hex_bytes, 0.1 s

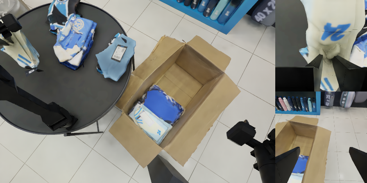R 368 467 0, 42 65 63, 85 -3 -53, 86. L -534 540 354, -7 99 10, 81 0 58, 12. Camera 753, 0 97 26, 100 0 0

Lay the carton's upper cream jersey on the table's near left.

800800800800800800005800800800800800800FFF
